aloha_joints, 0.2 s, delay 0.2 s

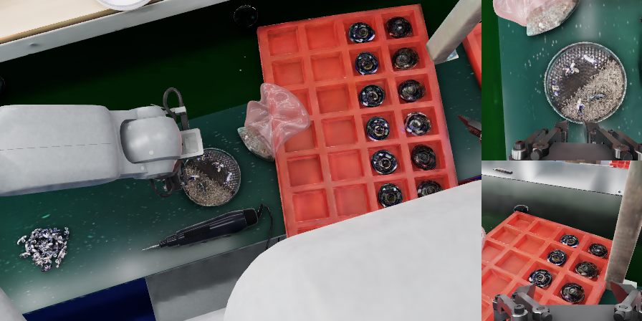R joints 82 -74 -85 115 3 -30 -79, 287 -465 194, 74 28 -61, 35 -94 0, 89. L joints -41 -68 111 -110 -70 39 4, 347 69 73, 6 -12 -99, -99 8 -7, 20. Camera 104 25 1084, 22 -7 -97, -29 -96 0
[-0.717, -1.184, 1.933, -1.923, -1.221, 0.676, 0.072, 0.22, 1.437, -1.283, -1.489, 2.011, 0.054, -0.517, -1.370, 1.00]

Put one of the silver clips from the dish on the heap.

[-0.752, -1.350, 2.013, -1.838, -1.258, 0.606, 0.141, 0.21, 1.437, -1.283, -1.489, 2.011, 0.054, -0.517, -1.370, 1.00]
